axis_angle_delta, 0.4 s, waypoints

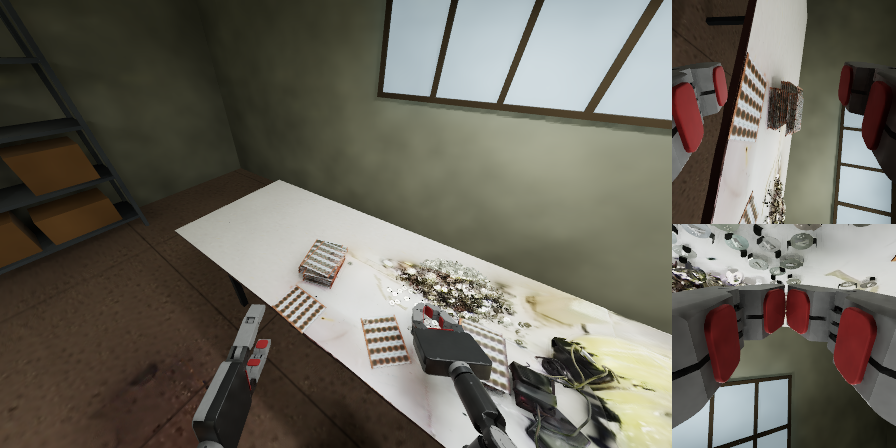R 505 -291 37, 88 -8 -47, 11 99 3, 10. L 411 208 95, 97 -4 -25, 25 -3 97, 106. Base. Camera 77 -1 713, 79 0 -61, 0 -100 0

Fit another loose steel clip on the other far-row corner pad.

right position: -0.1 0.2 -1.2; gripper: 1.0
left position: 0.0 0.0 0.0; rotation: 0.31 -0.95 -0.05 0.5; gripper: 10.5
base: 0.0 0.0 0.0
